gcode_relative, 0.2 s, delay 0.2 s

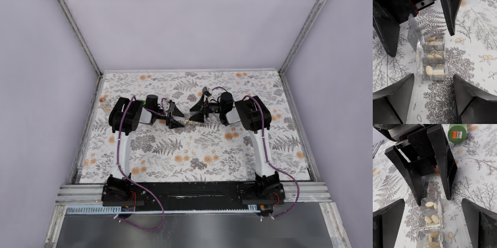R 400 -1 57, 4 100 -2, 91 -5 -42, 86. L 382 44 18, -9 -99 -10, -100 9 0, 60. Camera -196 25 966, 51 0 -86, -1 -100 -1

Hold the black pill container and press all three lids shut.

T1 G91 G1 X-0.1 Y0.8 Z0.4 A0.0 B0.0 C0.0 S86.6
T2 G91 G1 X-0.1 Y0.6 Z0.2 A0.0 B0.0 C0.0 S59.7
